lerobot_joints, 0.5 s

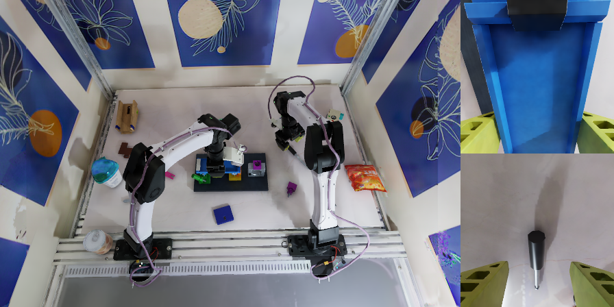R joints 11 128 106 -76 11 -20, 400 -265 45, -10 -21 -97, 54 -83 12, 53. L joints -43 116 98 -72 0 49, 282 41 92, -1 0 -100, -100 2 1, 60. Camera -169 -15 949, 51 1 -86, -2 -100 -2
{"right_j1.pos": 11.1, "right_j2.pos": 128.2, "right_j3.pos": 106.1, "right_j4.pos": -75.5, "right_j5.pos": 11.3, "right_j6.pos": -20.3, "right_grip.pos": 57, "left_j1.pos": -43.3, "left_j2.pos": 115.9, "left_j3.pos": 98.3, "left_j4.pos": -72.4, "left_j5.pos": 0.3, "left_j6.pos": 49.1, "left_grip.pos": 64}

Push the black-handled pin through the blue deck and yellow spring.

{"right_j1.pos": 10.4, "right_j2.pos": 128.9, "right_j3.pos": 102.1, "right_j4.pos": -70.6, "right_j5.pos": 9.8, "right_j6.pos": -22.0, "right_grip.pos": 57, "left_j1.pos": -43.3, "left_j2.pos": 115.9, "left_j3.pos": 98.3, "left_j4.pos": -72.4, "left_j5.pos": 0.3, "left_j6.pos": 49.1, "left_grip.pos": 21}
